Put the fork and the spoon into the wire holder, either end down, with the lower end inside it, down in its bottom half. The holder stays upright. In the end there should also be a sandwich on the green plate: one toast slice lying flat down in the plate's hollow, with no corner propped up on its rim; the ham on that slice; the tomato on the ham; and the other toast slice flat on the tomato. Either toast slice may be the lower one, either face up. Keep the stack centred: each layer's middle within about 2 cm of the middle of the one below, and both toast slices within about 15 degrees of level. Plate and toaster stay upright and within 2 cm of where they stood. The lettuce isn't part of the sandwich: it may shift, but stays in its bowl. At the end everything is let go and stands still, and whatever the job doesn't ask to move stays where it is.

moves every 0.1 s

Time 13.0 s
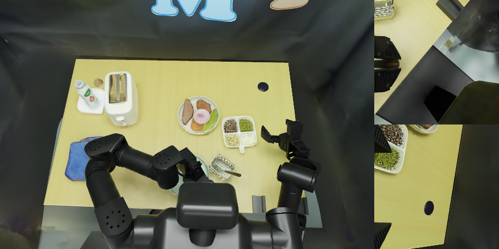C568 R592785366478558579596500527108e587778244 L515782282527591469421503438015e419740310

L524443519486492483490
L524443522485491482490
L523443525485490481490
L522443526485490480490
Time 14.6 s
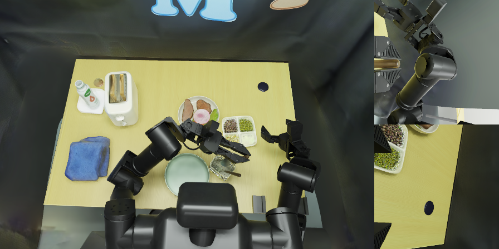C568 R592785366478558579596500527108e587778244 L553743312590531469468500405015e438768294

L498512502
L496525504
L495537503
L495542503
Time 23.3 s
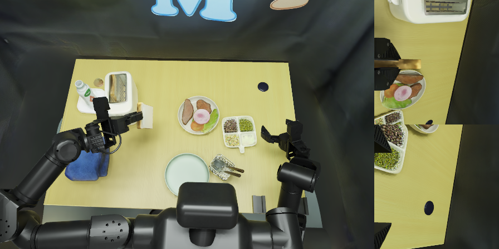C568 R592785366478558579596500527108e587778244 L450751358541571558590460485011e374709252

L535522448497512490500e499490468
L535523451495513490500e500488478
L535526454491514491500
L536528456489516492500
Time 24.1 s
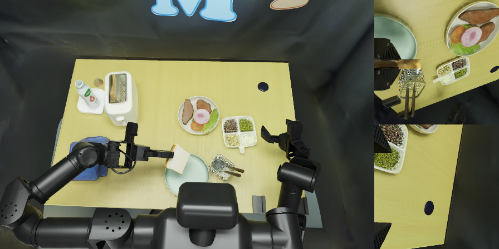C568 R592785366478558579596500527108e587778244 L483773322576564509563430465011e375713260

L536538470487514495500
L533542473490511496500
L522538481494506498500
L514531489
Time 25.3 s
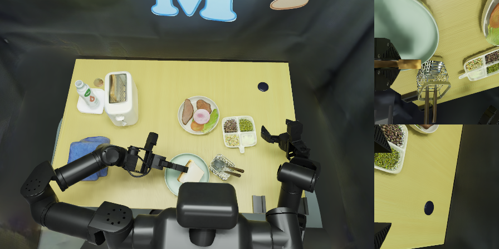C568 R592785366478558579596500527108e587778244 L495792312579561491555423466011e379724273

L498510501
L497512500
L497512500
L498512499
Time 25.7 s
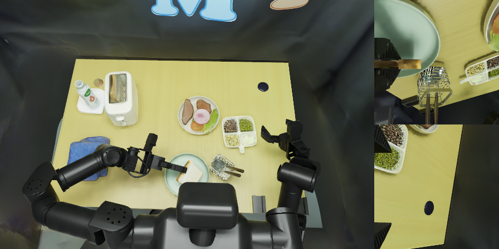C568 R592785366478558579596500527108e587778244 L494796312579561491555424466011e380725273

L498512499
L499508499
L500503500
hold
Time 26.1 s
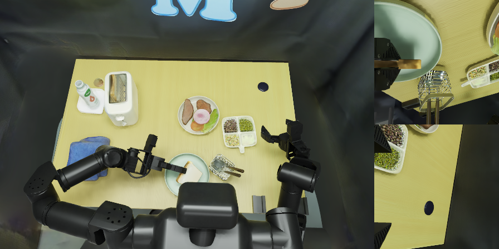C568 R592785366478558579596500527108e587778244 L494799312579561491555424466011e380726274

hold
L497505501503499504534
L494510503506499508534
L491510503508500511526
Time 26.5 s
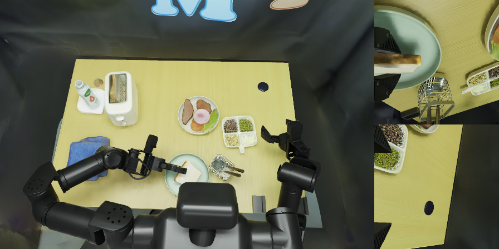C568 R592785366478558579596500527108e587778244 L492802313573568495562431462038e380726273

L489510506509500514510
L489497508508500511500
L489486508506500508500
L488471512504501505500
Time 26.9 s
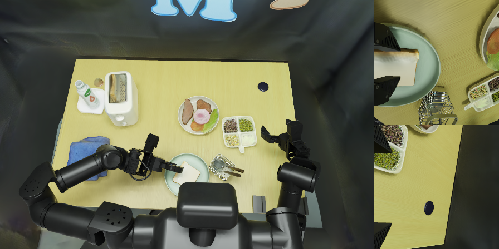C568 R592785366478558579596500527108e587778244 L486800316562579502571445457044e379723273

L490459514
L503469535506504505500
L516484551509507509500
L527490557510509509500
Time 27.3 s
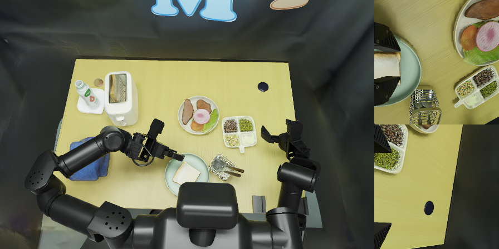C568 R592785366478558579596500527108e587778244 L489791330554584503572456447044e386723285

L526494559510509510500e545514558
L527496559510509511500e552509555
L528496559509509510500
L527496559509509510500
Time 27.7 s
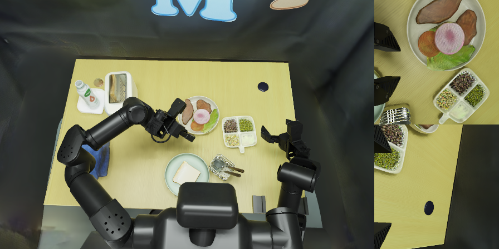C568 R592785366478558579596500527108e587778244 L500790354541591509568476431044e407725308

L527496558509508510500
L526497556509508510500
L525497555509508510500
L520497543507506508500
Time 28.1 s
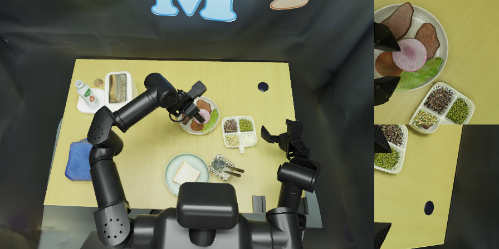C568 R592785366478558579596500527108e587778244 L511790377529594516561495421044e430718320

L514497531505505507500
L505499517502502504500
L501499505
L498501502
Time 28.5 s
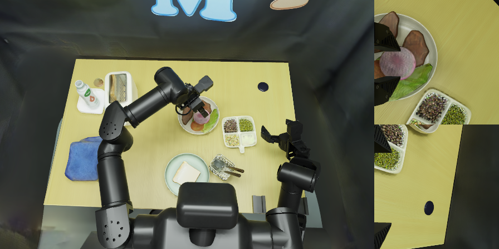C568 R592785366478558579596500527108e587778244 L513789383525595518559500419044e439714323

hold
hold
hold
hold
L502511501500500500540
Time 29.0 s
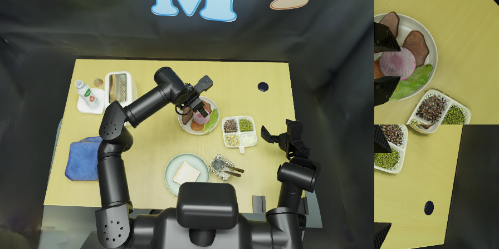C568 R592785366478558579596500527108e587778244 L514790383525595518559500419049e439714322

L503524502500500500540
L503538500500500500540
L504543501499500500528
L502536499499500501516
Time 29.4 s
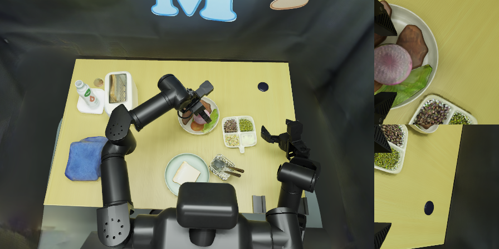C568 R592785366478558579596500527108e587778244 L515803385526595519559500419095e442720322

L500527499499500501508
L499521500
L499519498
L499511498
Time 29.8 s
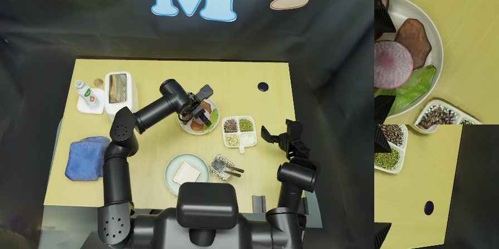C568 R592785366478558579596500527108e587778244 L515811385525595518559500419100e443723322

L500505498
hold
hold
hold
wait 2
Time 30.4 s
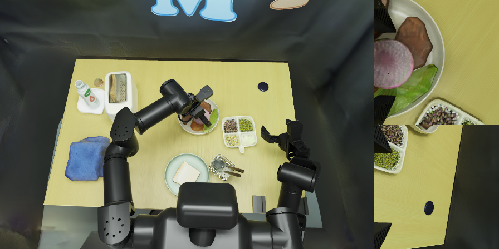C568 R592785366478558579596500527108e587778244 L515812384525595518559500419100e443724322

hold
hold
L500500500500500500475
L500500500500500500475
L500500500500500500480
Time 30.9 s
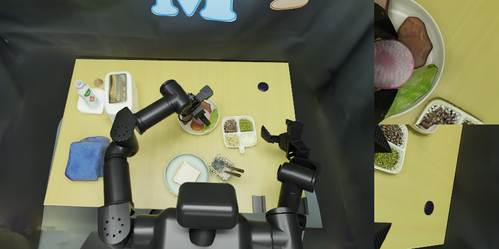C568 R592785366478558579596500527108e587778244 L515812384525595518559500419084e443724322

L500500500500500500491
L500500500500500500492
L500500500500500500492
hold
L500488500
L500475500
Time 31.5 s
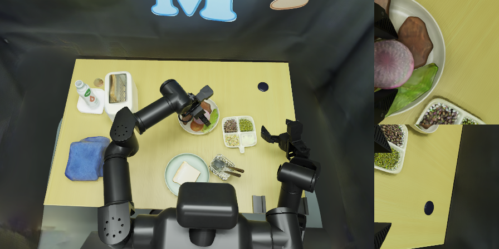C568 R592785366478558579596500527108e587778244 L515809384525595517559500419084e442723322

L499459498
L498452494501501500490
L493463474501505499490
L489477455501508499490
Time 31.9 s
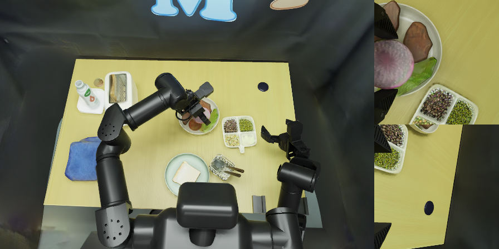C568 R592785366478558579596500527108e587778244 L513794376526595518556500417084e435717321

L484493442500509500490
L487498438500510500490
L485501437500510500490
L485501438500510500490
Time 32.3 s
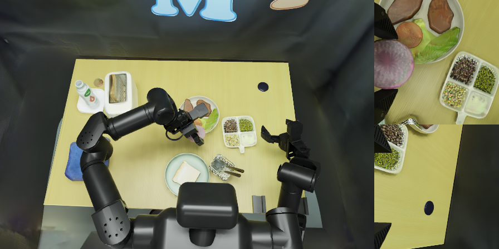C568 R592785366478558579596500527108e587778244 L507793352528595514544500410083e418721316

L484501438500510500490
L485501438500510500490e470497484
L485500438500510500490e472495484
L483500438500510500490
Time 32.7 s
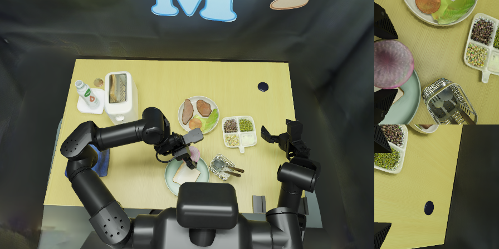C568 R592785366478558579596500527108e587778244 L501794326530595510532500405083e407722309

L485508443500509500490
L487518447500508500490
L492525468499505500490
L497528488
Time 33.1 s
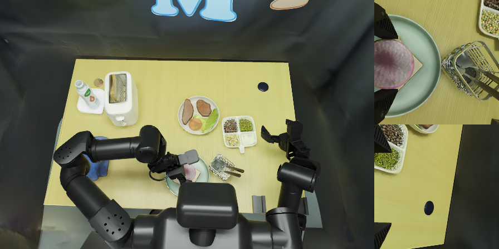C568 R592785366478558579596500527108e587778244 L497801311531595508523501403083e400726303

L499516497
L499505496
hold
hold
L500505499
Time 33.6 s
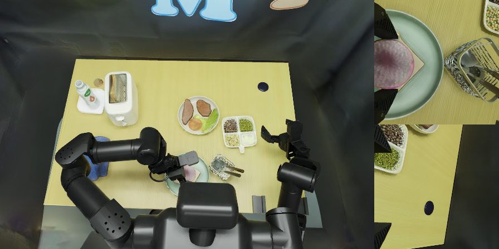C568 R592785366478558579596500527108e587778244 L497804310530595508523500403083e400728302

L499510499
L499513498
L499512499
L499512499
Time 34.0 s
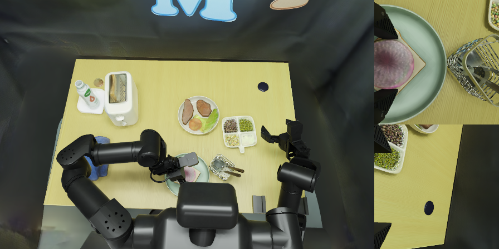C568 R592785366478558579596500527108e587778244 L497809310531595508523500403083e400730302

L499513499
L499508498
L499502498
hold
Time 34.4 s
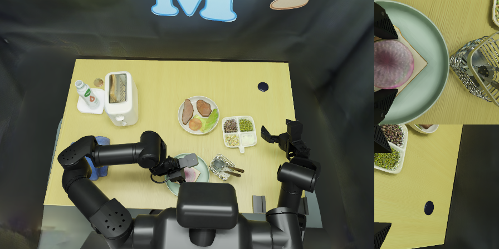C568 R592785366478558579596500527108e587778244 L497811310530595507523500403083e400732301

hold
hold
L499498501500500500517
L499496501500500500517
L500479501500500500514
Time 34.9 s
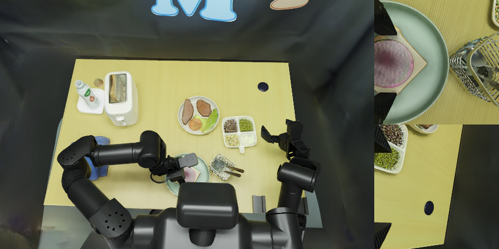C568 R592785366478558579596500527108e587778244 L497810309530595506523499403096e400730301

L500463501501500501506
L502456517502505500500
L504457528502510500500
L507472550503516501500
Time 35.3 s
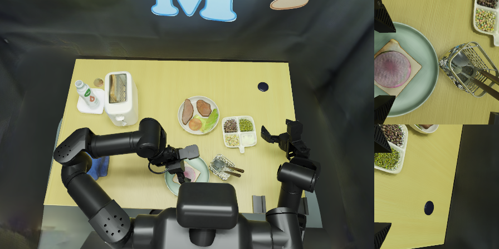C568 R592785366478558579596500527108e587778244 L498794315530595504514499401100e403722306

L509488562502522501500e516467517
L509495566501526502500e517462516
L502496553501522503500e514468513
L498498559501526505500e520472514
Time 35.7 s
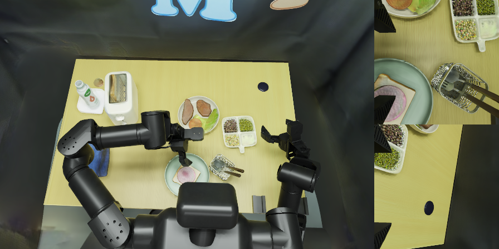C568 R592785366478558579596500527108e587778244 L502792335532595497487501401100e409714311

L500499566501527505500e529480517
L501501570501526504500
L502501568501523503500
L503501566502521503500
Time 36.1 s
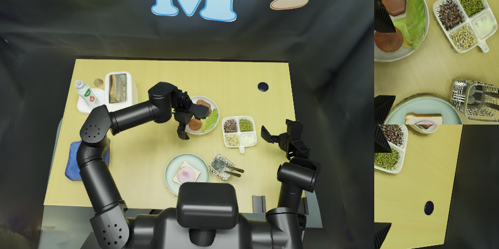C568 R592785366478558579596500527108e587778244 L504791361524596486449501414100e424710319

L503501553501516502500
L502502540500511501500e546518508
L500502523500505501500
L501501507
